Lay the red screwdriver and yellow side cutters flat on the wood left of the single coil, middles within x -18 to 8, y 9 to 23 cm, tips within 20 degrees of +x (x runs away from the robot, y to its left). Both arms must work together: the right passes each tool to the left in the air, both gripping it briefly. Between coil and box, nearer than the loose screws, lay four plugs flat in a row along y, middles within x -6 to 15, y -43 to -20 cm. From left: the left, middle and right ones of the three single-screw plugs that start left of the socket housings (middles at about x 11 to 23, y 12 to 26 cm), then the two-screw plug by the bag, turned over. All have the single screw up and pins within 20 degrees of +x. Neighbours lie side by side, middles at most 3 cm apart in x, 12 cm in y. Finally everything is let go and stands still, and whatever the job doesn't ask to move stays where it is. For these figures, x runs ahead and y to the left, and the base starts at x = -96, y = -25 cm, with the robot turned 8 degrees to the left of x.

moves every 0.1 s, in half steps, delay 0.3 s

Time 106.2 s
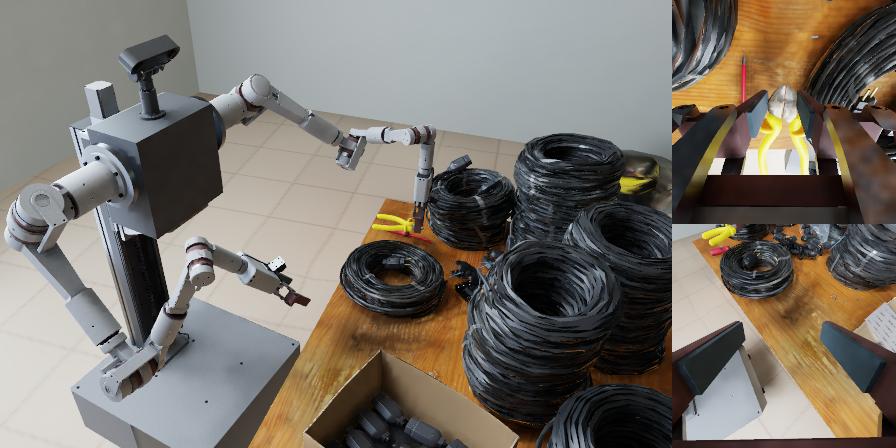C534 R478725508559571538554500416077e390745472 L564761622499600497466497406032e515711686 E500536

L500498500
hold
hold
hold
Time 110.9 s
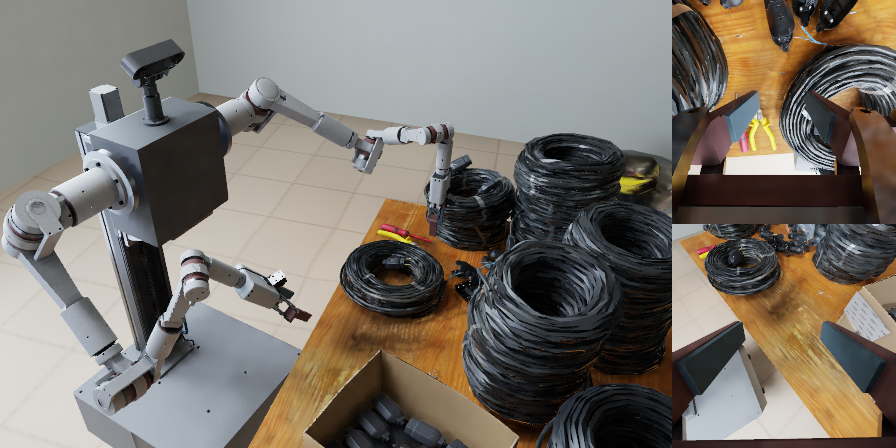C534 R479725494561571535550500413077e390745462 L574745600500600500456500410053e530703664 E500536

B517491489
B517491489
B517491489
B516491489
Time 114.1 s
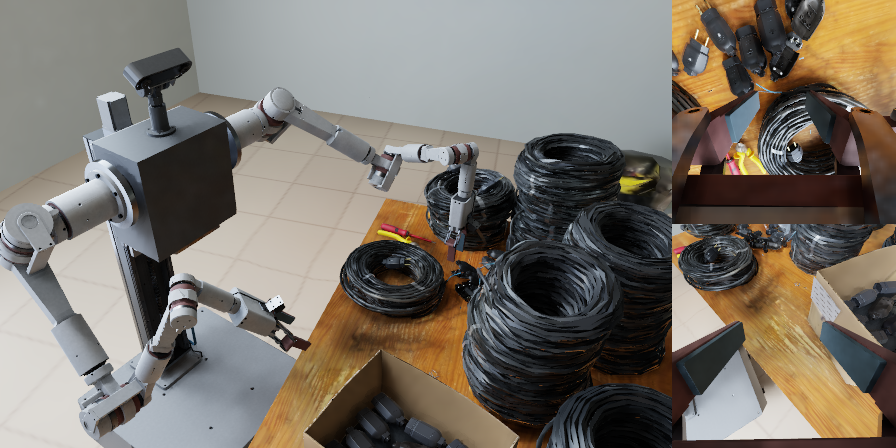C534 R481725474563571531544500410077e389745448 L585749574498600494440494421053e540706643 E500536

L544532537485526493500e482526533
L545534542486526491500e481524536
L547534548486528491500e480522534
L547532552487526489500e482520533
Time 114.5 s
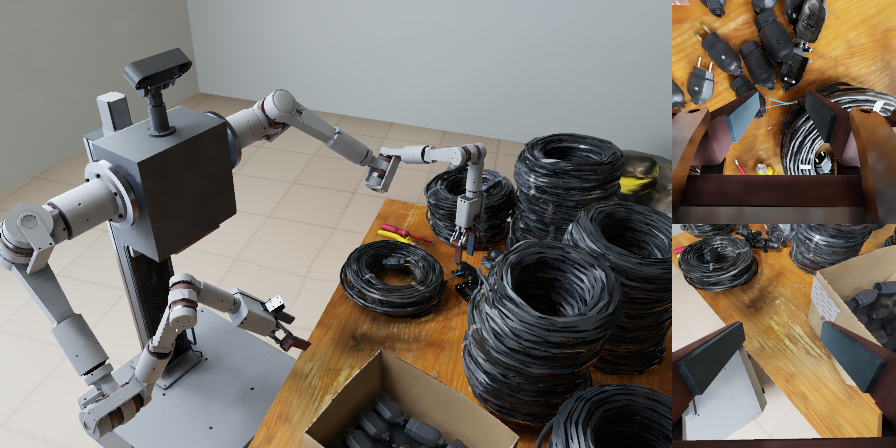C534 R481725474563571531544500410077e389745448 L594756580499599483424488436053e537711649 E500536

L545528552491522487500e482518530
L541526554493522487500e483516527
L537524552495520486500e484514526
L534520547496516488500e486512525
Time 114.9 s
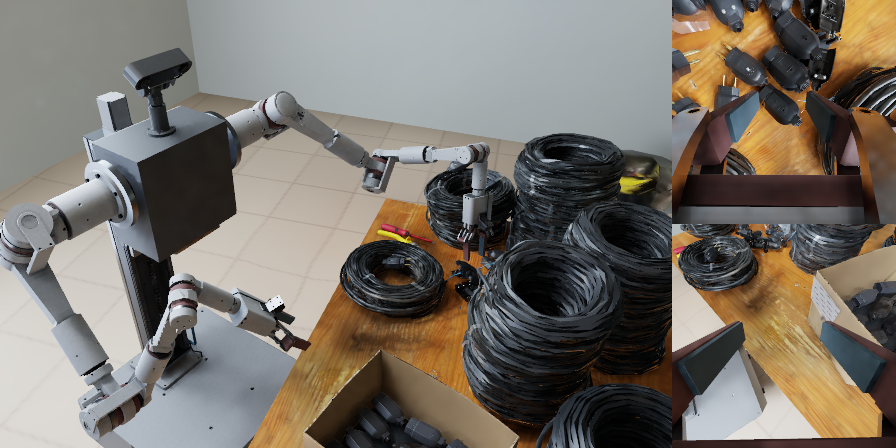C534 R480725474563571531544500410077e389745448 L604762590503596474412490453053e533715656 E500536

L526516540497514490500e487508519
L519510530497510492500e491506514
L510506517499504496500e494504509
L503502508e498502504
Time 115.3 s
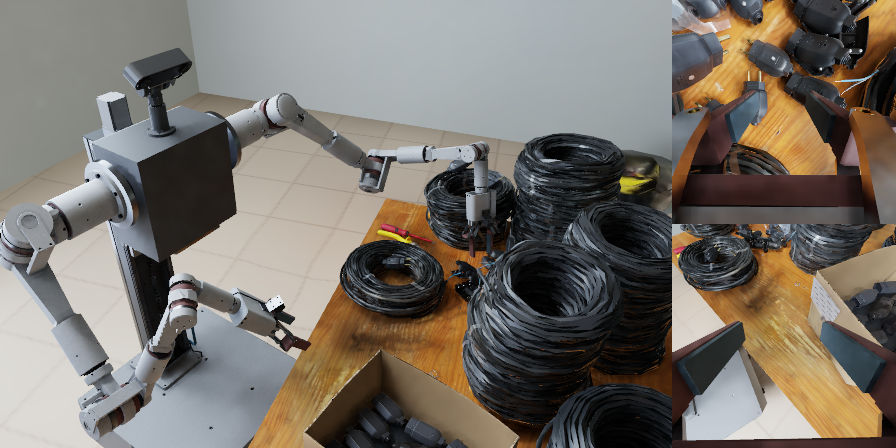C534 R481725474563571531544500410077e389745448 L610766598508595470406497465053e531717660 E500536

hold
hold
hold
hold
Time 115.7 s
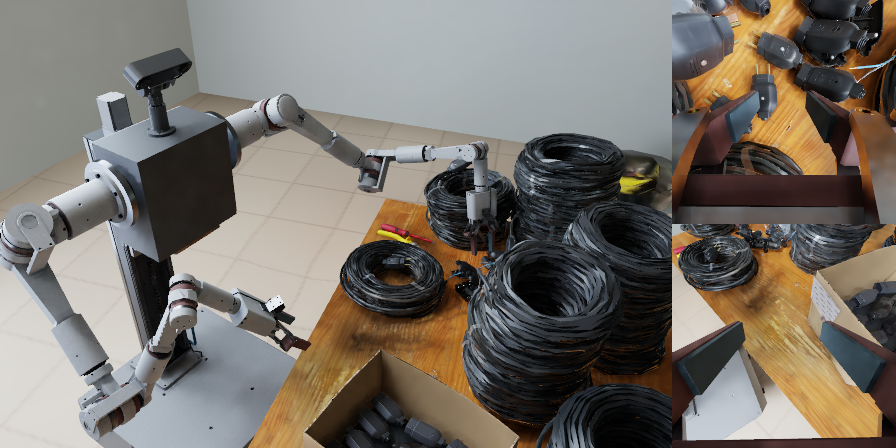C534 R481725474563571531544500410077e389745448 L612767602510595469405499468053e530718662 E500536

L513516501e501500494
L536552499498498501500e508500480
L547578500e509502469
L536564501e506502474
L513528501e502502489
L502504499
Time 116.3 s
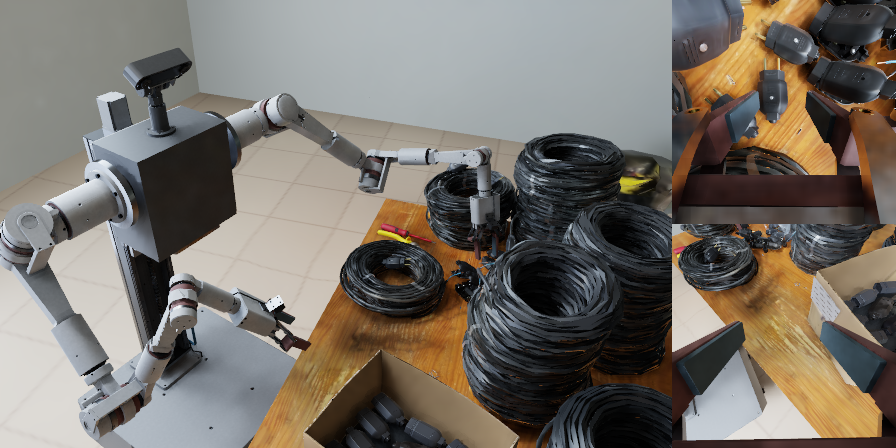C534 R481725474563571531544500410077e389745448 L619776603510595469406499467053e531718660 E500536

hold
hold
hold
L500500500502498499460
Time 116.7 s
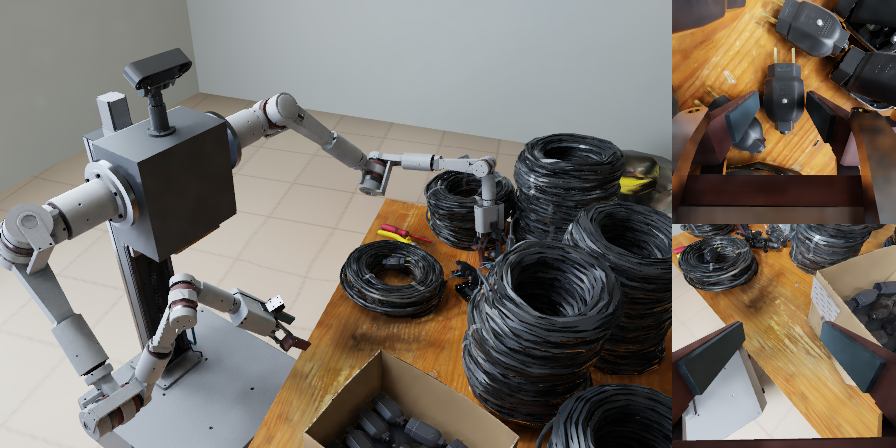C534 R481725474563571531544500410077e389745448 L620780603510595469406499466053e531718657 E500536

L500500500502498499460
L502498499500500500460
L500500500500500500460
L500500500500500500460
hold
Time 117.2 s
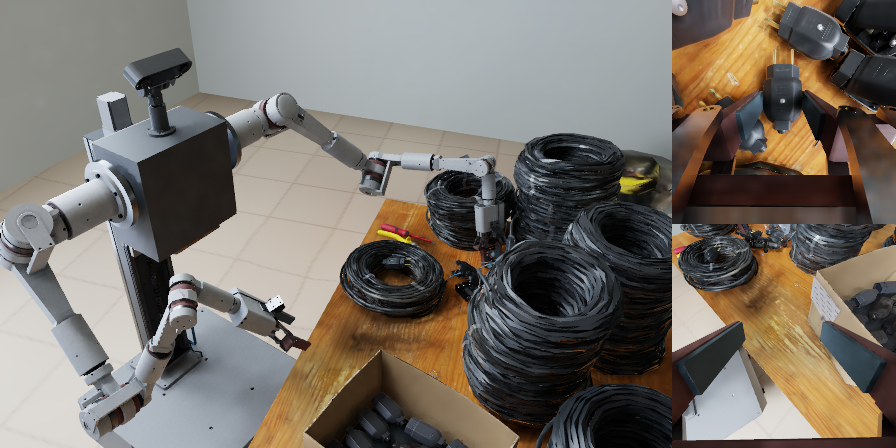C534 R481725474563571531544500410077e389745448 L621780603511595469406500466044e531718657 E500536

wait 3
L497488500500498500490e501496504
L486454501504492505490e507484513
L474420504507486507490e514468519
L467398509510482507490e516458525
L460400516513482508490e516454525
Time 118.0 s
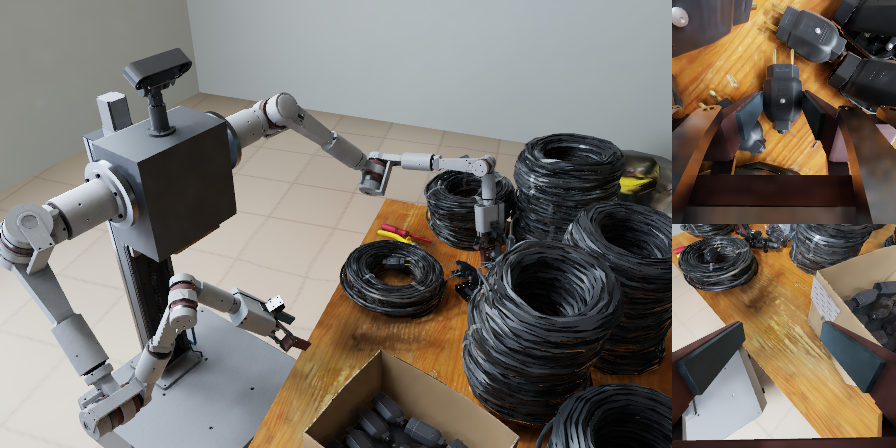C534 R480725474563571531544500410077e389745448 L618777602509595471407497464044e532716658 E500536

L461416518512484506490e514460522
L475446513510490503490e507474517
L492478506e503488508
L498494501
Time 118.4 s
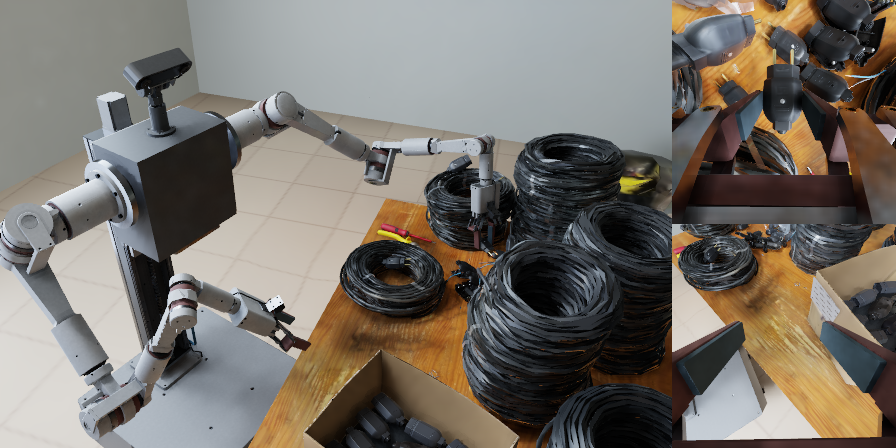C534 R480725474563571531544500410077e389745448 L611757605506598480413496451044e535710662 E500536

hold
hold
hold
hold
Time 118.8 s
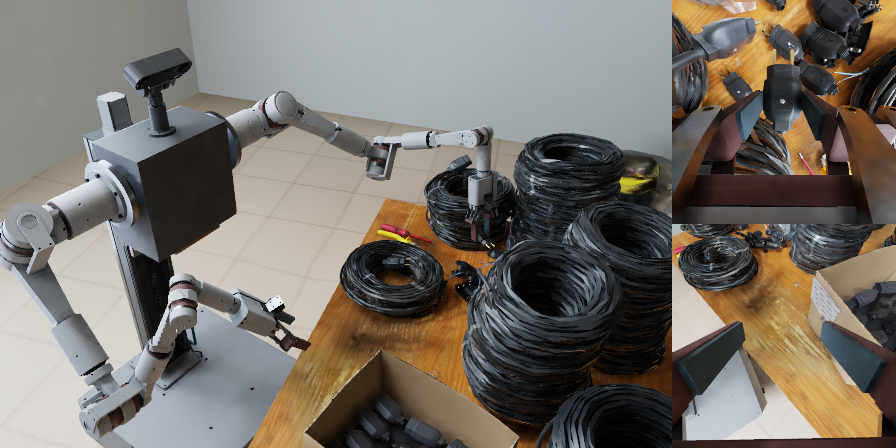C534 R481725474563571531544500410077e389745448 L609754606507598482414497450044e536707663 E500536

L497500492e500502497
L486504471500498503490e503506483
L471508439501494504490e505512466
L454506410504492505490e509514447
L440502386505492506490e511514430
L430496368505490506490e511512416
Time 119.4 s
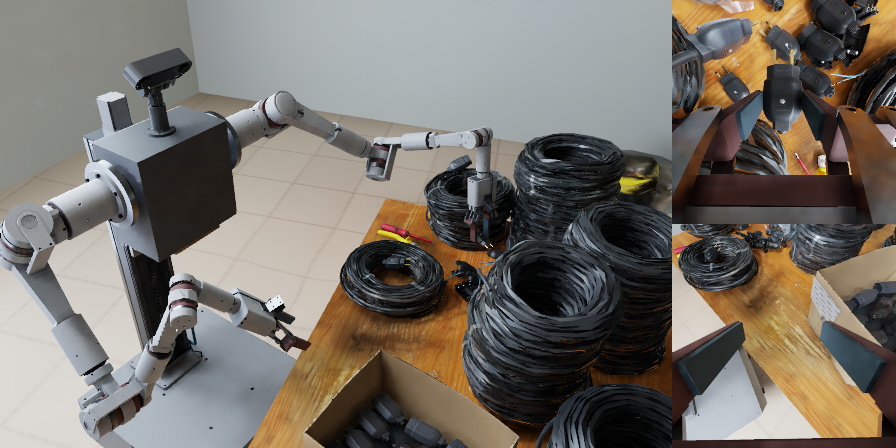C534 R481725474563571531544500410077e389745448 L606755600505598482415495447044e536708659 E500536

L421488360505490504490e509510407
L413478356504490499490e506508402
L407470357505490496490e502502397
L406462363505490494490e500496394
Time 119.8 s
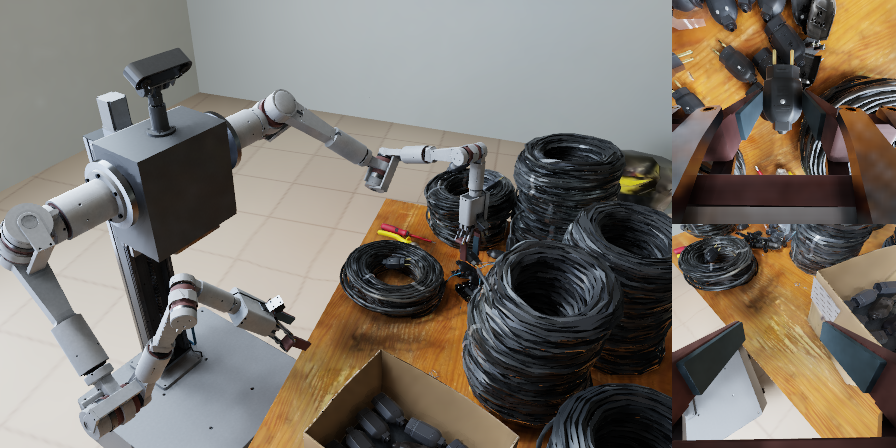C534 R481725474563571531544500410077e389745448 L592754575502599487421494439044e538711644 E500536

L406456373503490490490e496492399
L411452387500490490490e493488409
L419454405499492491490e490488418
L433460425497494490490e491488433
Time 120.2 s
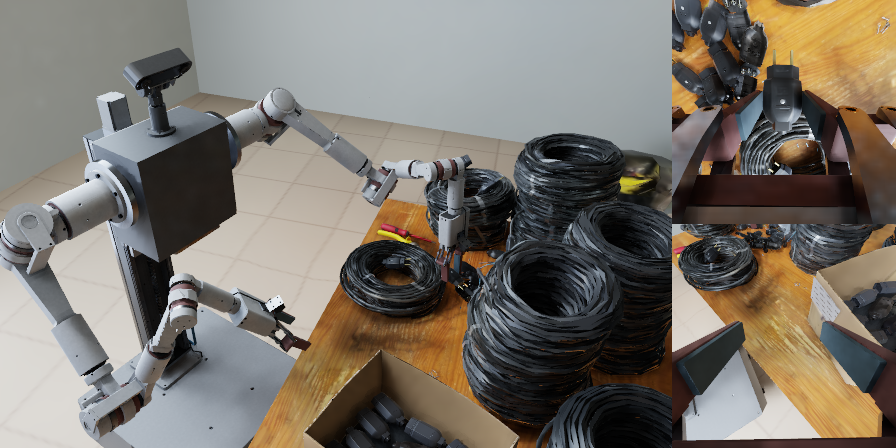C534 R481725474563571531544500410077e389745448 L572747547507599492427499431044e538711624 E500536

L449470446497496492490e492490451
L469480468499498496490e496492471
L489492488e498496487
L498498497
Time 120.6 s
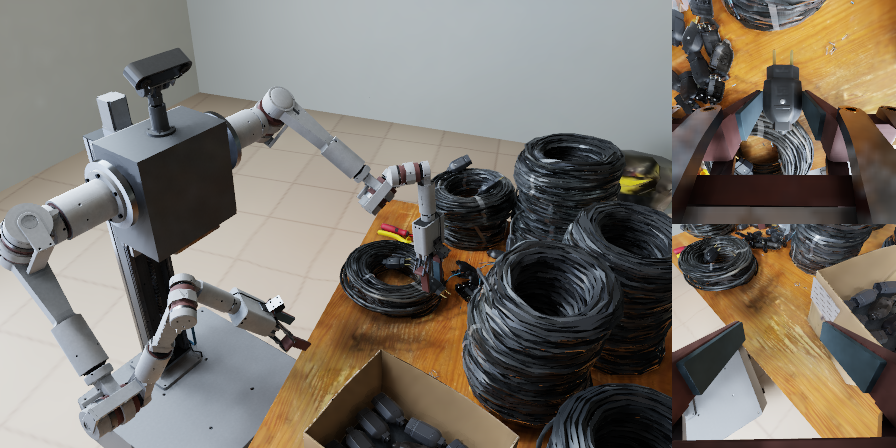C534 R480725474563571531544500410077e389745448 L558740531514599491431503427044e537709610 E500536

hold
hold
hold
L496510495499498498490e498506501
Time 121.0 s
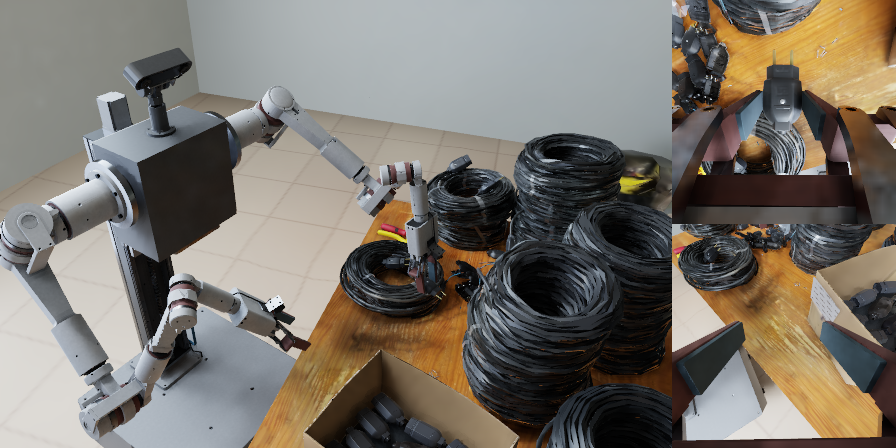C534 R480725474563571531544500410077e389745448 L557738529515598491432504427044e536708607 E500536

L490536483498490497490e493518500
L478568469497482492490e486530501
L461594459495480489490e480542502
L446608455493482490490e475550503
L435610458490482493490e471552504
L429600463489486495490e472548505
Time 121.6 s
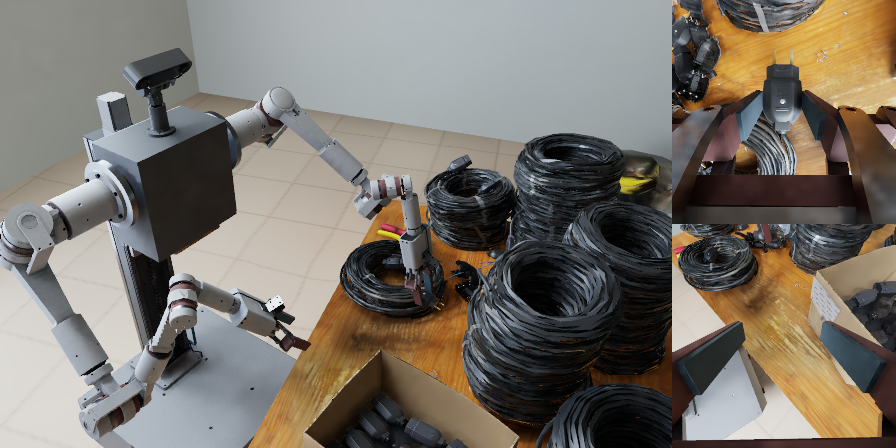C534 R480725474563571531544500410077e389745448 L553750523522597490442505419044e533713607 E500536

L436580472490492497490e476538505
L458548483494494499490e485522503
L481520494e494508502
L496504498
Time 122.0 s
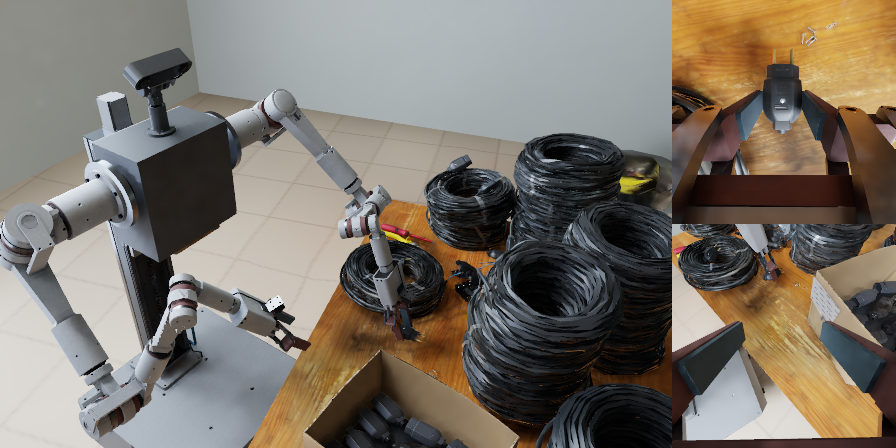C534 R480725474563571531544500410077e389745448 L540770515528595485452501413044e529722608 E500536

hold
hold
hold
L500514500e497506507
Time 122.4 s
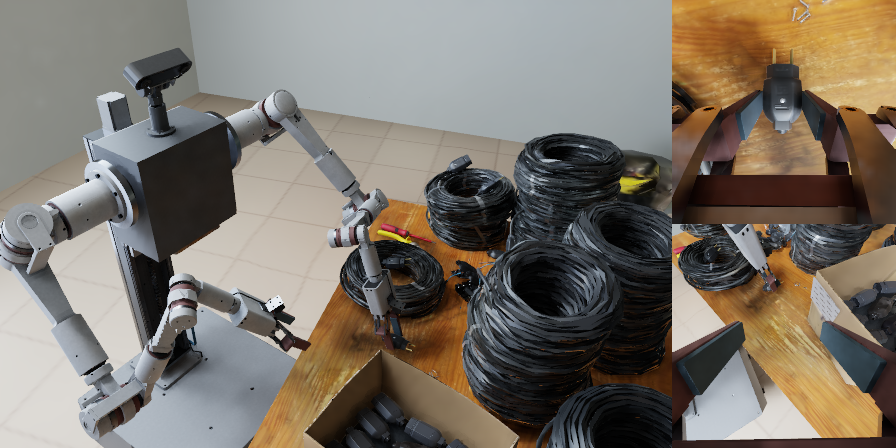C534 R480725474563571531544500410077e389745448 L537773514527595485453500412044e527724608 E500536

L500540500e493516510
L500544500e491518511
L500524503e495510506
L500506500
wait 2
